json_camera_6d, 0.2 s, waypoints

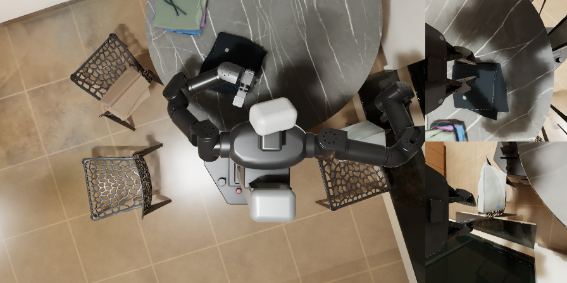R 879 -109 1866, 23 33 92, 91 -40 -9, 37. L 165 -309 1867, 5 -15 99, -93 -36 -1, 37. Camera 2004, -2 2 -100
{"right": {"position": [0.879, -0.109, 1.866], "rotation": [-0.337, -0.857, 0.390, 0.913, -0.398, -0.087], "gripper": 0.037}, "left": {"position": [0.165, -0.309, 1.867], "rotation": [-0.360, 0.919, 0.161, -0.932, -0.362, -0.013], "gripper": 0.037}}

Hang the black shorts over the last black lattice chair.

{"right": {"position": [0.879, -0.108, 1.866], "rotation": [-0.338, -0.857, 0.390, 0.913, -0.399, -0.086], "gripper": 0.038}, "left": {"position": [0.201, -0.312, 1.892], "rotation": [-0.431, 0.895, 0.117, -0.901, -0.435, 0.008], "gripper": 0.037}}
